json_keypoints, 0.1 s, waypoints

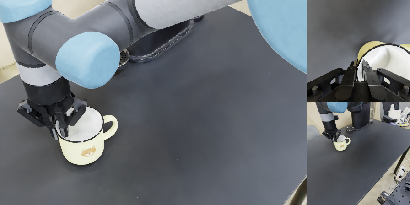R 647 213 79, 0 0 -100, -66 -75 0, 7. Camera 175 400 642, 51 -48 -72, -69 -73 0
{"arm": {"points": [647.4, 212.6, 198.7, 655.9, 223.4, 78.7, 637.9, 202.7, 78.7]}}

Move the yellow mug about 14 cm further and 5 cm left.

{"arm": {"points": [646.6, 212.2, 193.4, 652.2, 220.6, 73.4, 639.0, 205.5, 73.4]}}
